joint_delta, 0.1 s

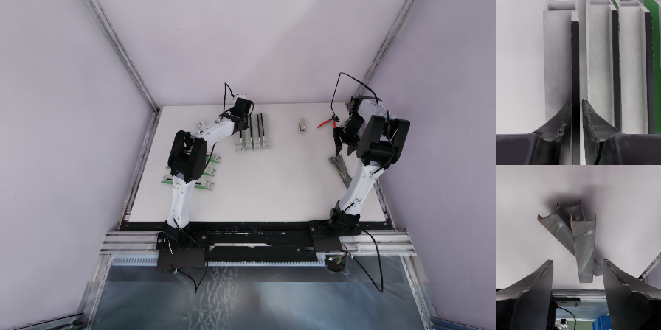R joints -18 120 95 -70 0 -15, 326 -422 79, -8 3 -100, -6 -100 -2, 48. L joints -32 130 103 -18 -22 -20, 518 41 100, 76 -4 -64, -5 -100 1, 7. Camera -145 29 852, 49 -1 -87, -7 -100 -3

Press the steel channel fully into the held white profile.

R495521520504510488501 L515581583487485499493
